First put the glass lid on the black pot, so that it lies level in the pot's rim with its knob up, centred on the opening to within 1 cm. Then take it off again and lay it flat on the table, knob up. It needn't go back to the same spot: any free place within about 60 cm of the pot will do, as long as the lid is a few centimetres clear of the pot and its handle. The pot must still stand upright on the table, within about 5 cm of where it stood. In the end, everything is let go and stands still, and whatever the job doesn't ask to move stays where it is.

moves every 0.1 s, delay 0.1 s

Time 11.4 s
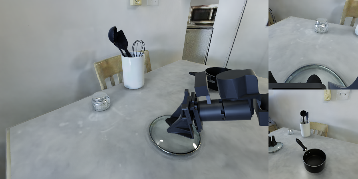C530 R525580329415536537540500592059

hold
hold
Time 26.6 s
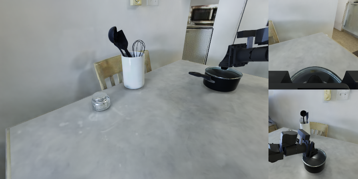C530 R612561414475530592597501526032

R497444510507500502490
R497439509508500502490
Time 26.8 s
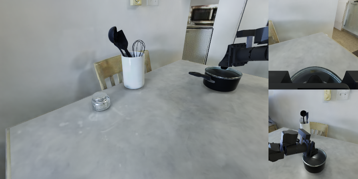C530 R611561415475532591597501526032

R498437508510500503490
R498441507511500503490
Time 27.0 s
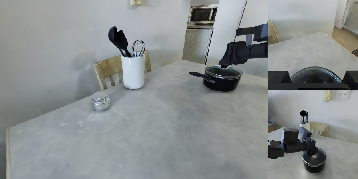C530 R611559415475533591597501526032

R498443506511500503490
R498445506511500503490
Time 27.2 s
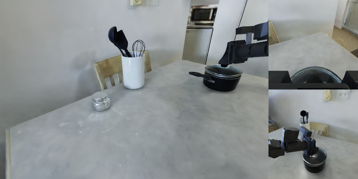C530 R611559415475533591597501526032

R498445506511500503490
R499447505510500503490
